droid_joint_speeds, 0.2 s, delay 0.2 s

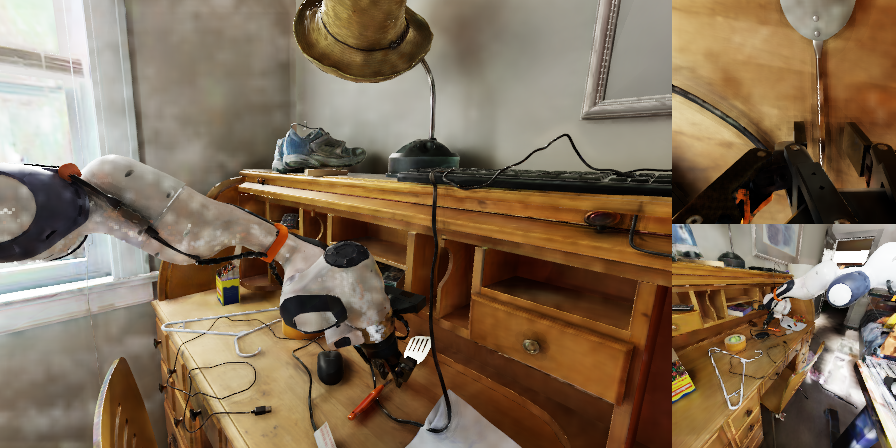R joints -20 76 -15 -51 45 147 129, 784 -385 17, 48 -1 -88, -4 -100 -1, 29. Camera 222 -675 459, 77 61 -19, 62 -78 2

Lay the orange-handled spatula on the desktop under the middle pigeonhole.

[0.00, -0.01, 0.00, -0.01, 0.01, 0.00, -0.01, 0.65]
